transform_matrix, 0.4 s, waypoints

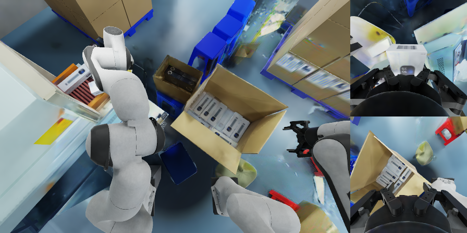R 281 -446 353, 2 0 -100, -100 1 -2, 85. L 682 421 184, -14 31 -94, -91 -42 -1, 74. Camera 240 75 912, 26 -3 -97, -1 -100 3
right matrix: -0.012 -1.000 0.024 0.281 -1.000 0.012 0.004 -0.446 -0.004 -0.024 -1.000 0.353; gripper: 0.085
left matrix: 0.401 -0.906 -0.137 0.682 -0.850 -0.424 0.314 0.421 -0.343 -0.009 -0.939 0.184; gripper: 0.074

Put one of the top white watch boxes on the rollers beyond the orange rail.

left matrix: 0.569 -0.796 -0.208 0.709 -0.748 -0.606 0.272 0.544 -0.342 0.001 -0.940 0.163; gripper: 0.034
